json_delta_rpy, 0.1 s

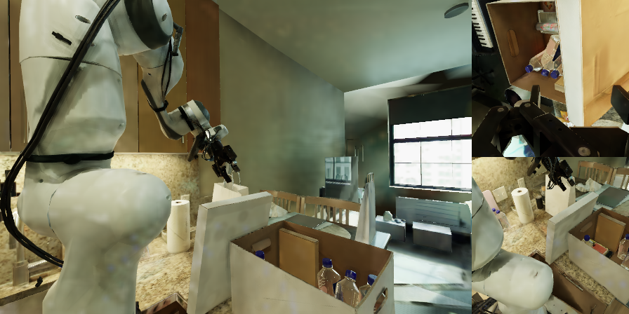R 469 85 475, 5 -62 -78, 31 75 -58, 72. Camera -105 -348 547, 81 59 0, 59 -81 -2

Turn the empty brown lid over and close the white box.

{"arm": {"position": {"x": -3.0, "y": -3.2, "z": -1.3}, "rotation": {"roll": 3.3, "pitch": -1.8, "yaw": 0.4}, "grip": 0.86}}
